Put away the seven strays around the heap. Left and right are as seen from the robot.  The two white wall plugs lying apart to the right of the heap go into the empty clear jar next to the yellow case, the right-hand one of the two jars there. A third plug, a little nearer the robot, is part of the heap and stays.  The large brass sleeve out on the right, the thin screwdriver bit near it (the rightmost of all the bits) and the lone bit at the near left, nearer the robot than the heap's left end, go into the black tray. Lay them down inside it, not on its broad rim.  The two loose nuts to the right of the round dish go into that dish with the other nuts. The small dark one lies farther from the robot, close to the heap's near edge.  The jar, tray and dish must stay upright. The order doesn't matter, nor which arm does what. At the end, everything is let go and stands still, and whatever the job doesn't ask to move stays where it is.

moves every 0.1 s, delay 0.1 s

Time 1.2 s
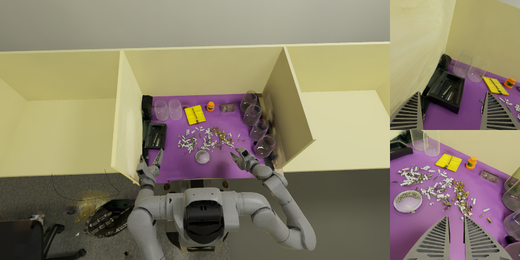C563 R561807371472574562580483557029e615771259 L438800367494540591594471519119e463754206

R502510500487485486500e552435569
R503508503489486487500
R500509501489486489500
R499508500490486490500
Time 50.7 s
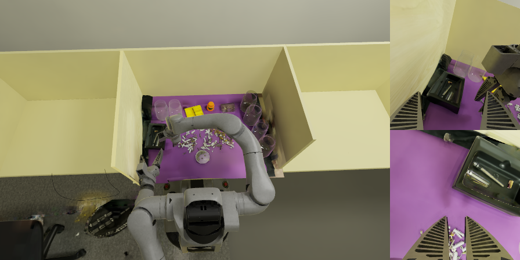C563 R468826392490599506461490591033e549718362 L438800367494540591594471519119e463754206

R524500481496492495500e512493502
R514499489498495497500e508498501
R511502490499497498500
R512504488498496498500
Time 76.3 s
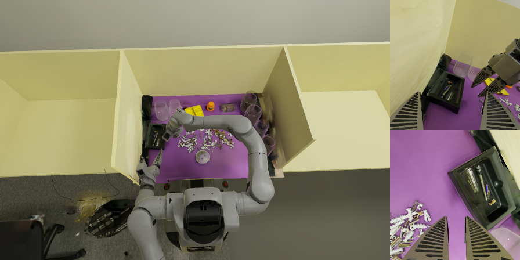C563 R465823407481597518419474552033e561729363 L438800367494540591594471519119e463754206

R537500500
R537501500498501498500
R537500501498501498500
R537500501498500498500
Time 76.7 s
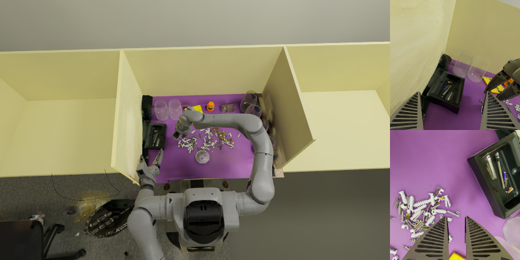C563 R482824408484598516418478553033e573726363 L438800367494540591594471519119e463754206

R537500500498500498500
R537500501498500498500
R537500501498500498500e524488494
R537500502498500498500e523488494
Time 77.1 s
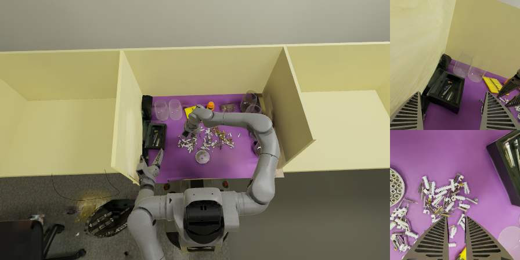C563 R495825408487598513418482554033e582725362 L438800367494540591594471519119e463754206

R534497503498500499500
R535498501
R537500500498501499500
R537500501498501498500
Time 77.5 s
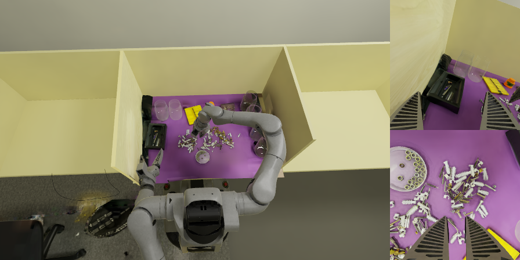C563 R509825409489599510418485554033e591722359 L438800367494540591594471519119e463754206

R537499501
R536499501498500498500
R537500501498500498500e515491491
R537500503498500498500e515491491
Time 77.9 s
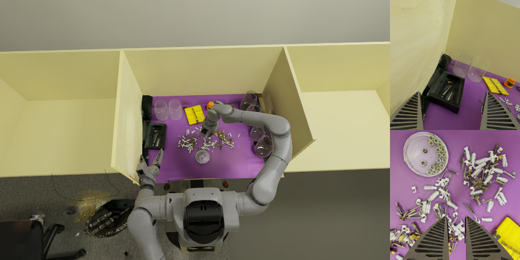C563 R524826410492599508417489555033e599720355 L438800367494540591594471519119e463754206

R534497504
R535498502498501499500
R537499501498501498500
R537499502499500498500
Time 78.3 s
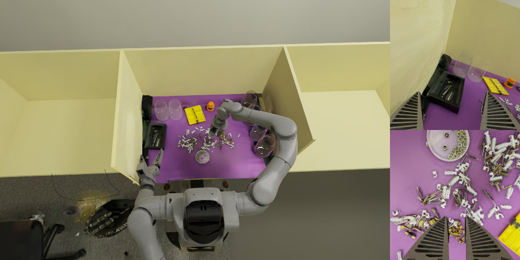C563 R538826411494600505417492556033e606719352 L438800367494540591594471519119e463754206

R537500502498500498500
R538500502
R538500502498500498500e510493492
R537499501e508492493
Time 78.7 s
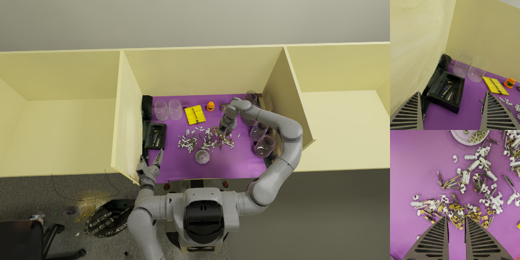C563 R553827412497600502417496556033e610718348 L438800367494540591594471519119e463754206

R532496504499501499500
R533498503
R522499501
R519501501499500499500
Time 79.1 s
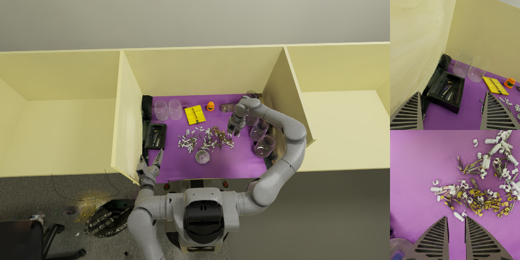C563 R566827413499600501417498556033e613717345 L438800367494540591594471519119e463754206

R520503501
R521505500
R515504499499500499500e500494500
R510505500e498494502
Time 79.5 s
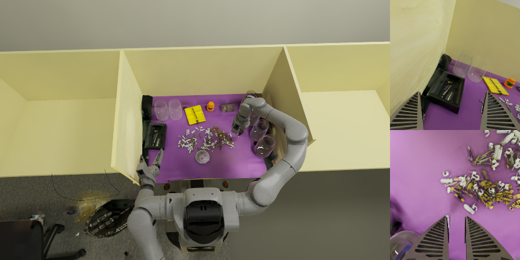C563 R574829413500600500417500556033e615718344 L438800367494540591594471519119e463754206

R504501504
R504503502
R505504500
R506505499
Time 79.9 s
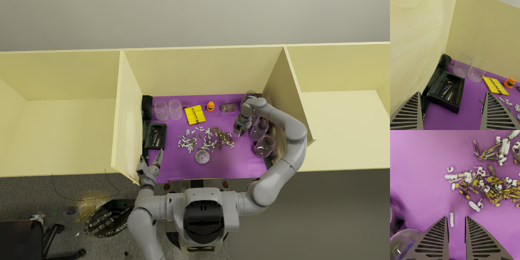C563 R576830414500600500417501556033e614717344 L438800367494540591594471519119e463754206

R505505500
R505504500
R505504500e499496502
R503503500e498495502
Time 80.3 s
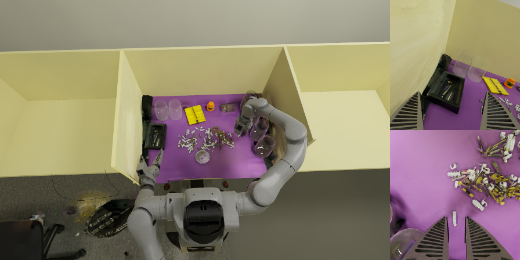C563 R579832413501600499417501556033e615717344 L438800367494540591594471519119e463754206

R498497503
R497497502
R498499500
hold
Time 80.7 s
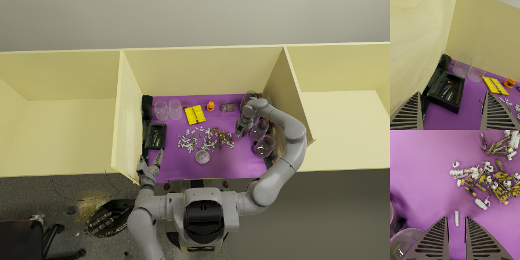C563 R580833414501600500417501556033e614716344 L438800367494540591594471519119e463754206

hold
hold
hold
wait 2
R500503501500500500490
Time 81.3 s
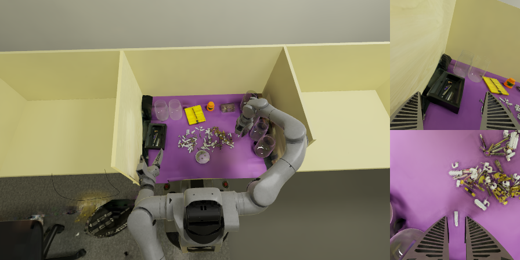C563 R579833414501600500417501556033e614716344 L438800367494540591594471519119e463754206

R500506501500500500490
R500508500
R501506499
R501506500
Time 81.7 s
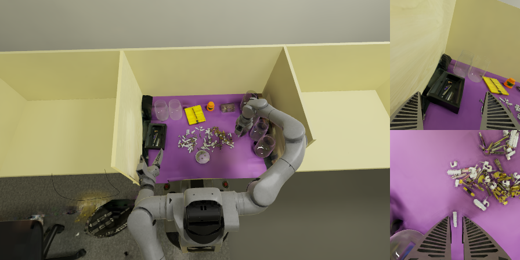C563 R579834414500600500417500556023e614717345 L438800367494540591594471519119e463754206

R501507500
R502506499
R502504500
R502504500
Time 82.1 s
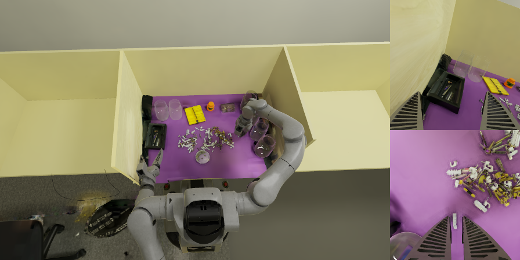C563 R578836414500600500417500556023e614718345 L438800367494540591594471519119e463754206

R502504500500500499491
R502503500500500499491
R503502501
R503502501
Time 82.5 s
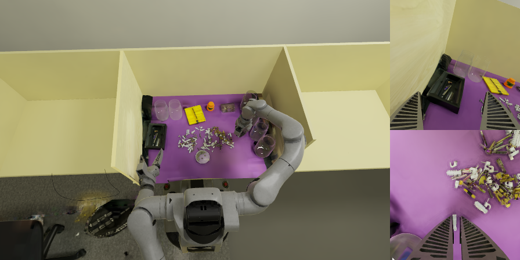C563 R578836414500600499417500556013e613718345 L438800367494540591594471519119e463754206

R503502501
R502501501
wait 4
R501501501500500500493
R501501501500500500492
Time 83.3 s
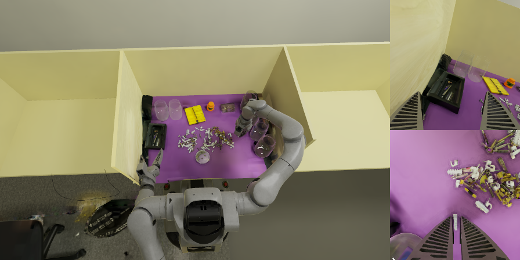C563 R579837414500600499417501556011e613718345 L438800367494540591594471519119e463754206

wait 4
R500500500500500500507
hold
hold
hold
R499486500
R497472501
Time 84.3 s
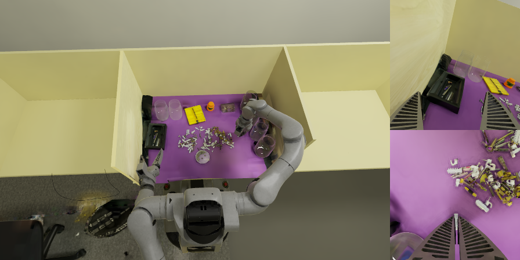C563 R579836414501600499417501556005e613718345 L438800367494540591594471519119e463754206

R487468506501501501500
R477470510503501502500
R472478513504501502500
R469483514503501502500
